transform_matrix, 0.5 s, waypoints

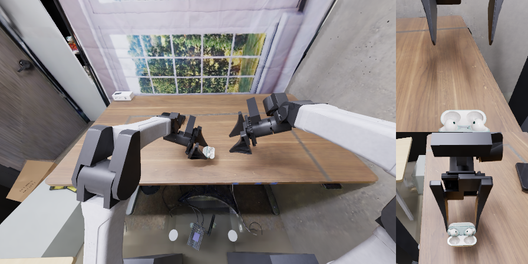R 395 -102 154, 15 86 -49, 98 -18 0, 74. L 412 2 70, -16 -93 -32, -99 17 0, 58. Camera 87 37 547, 69 -1 -72, -2 -100 -1
right matrix: 0.089 0.984 0.152 0.395 0.480 -0.176 0.859 -0.102 0.873 -0.003 -0.488 0.154; gripper: 0.074
left matrix: -0.059 -0.985 -0.161 0.412 -0.313 0.171 -0.934 0.002 0.948 -0.005 -0.318 0.070; gripper: 0.058

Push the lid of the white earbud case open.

right matrix: 0.093 0.986 0.135 0.390 0.481 -0.164 0.861 -0.116 0.872 -0.015 -0.490 0.148
left matrix: -0.039 -0.985 -0.166 0.410 -0.323 0.170 -0.931 0.003 0.946 0.018 -0.325 0.032; gripper: 0.017
